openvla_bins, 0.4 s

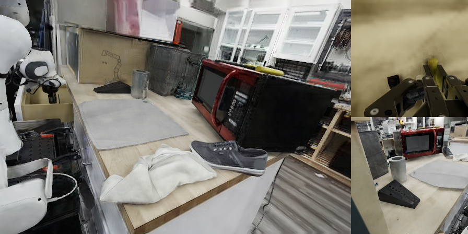R -727 -57 1024, -19 81 55, -45 -57 69, 13. Camera 310, 18 -91 -37

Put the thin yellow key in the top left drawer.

128 128 128 128 128 128 0
